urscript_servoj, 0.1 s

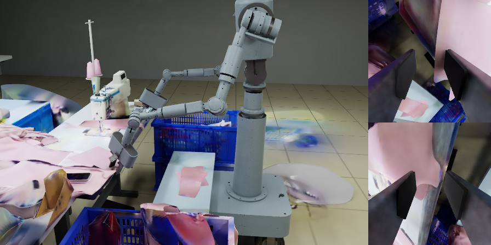R joints 130 -102 -94 -52 -9 57 92, 633 -121 367, 50 8 -86, -85 -13 -50, 41. L joints -113 -69 105 -64 -43 52 -51, 624 501 325, 41 -28 -87, 72 -49 50, 40. Base. Head 0 47. Camera 124 1910 1088, 11 -93 -34, -99 -12 0
servoj([2.2725, -1.7875, -1.6348, -0.9074, -0.1523, 1.0011, 1.6008]) # right
rq_move(137) # right
servoj([-1.9676, -1.1989, 1.8358, -1.1175, -0.7554, 0.9145, -0.8979]) # left
rq_move(140) # left
set_base([0.000, 0.000, 0.0000])
set_head([-0.0001, 0.8164])

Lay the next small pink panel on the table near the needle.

rq_move(140) # right
servoj([-1.9749, -1.1991, 1.8358, -1.1038, -0.7719, 0.9144, -0.8775]) # left
rq_move(139) # left
set_base([0.000, 0.000, 0.0002])
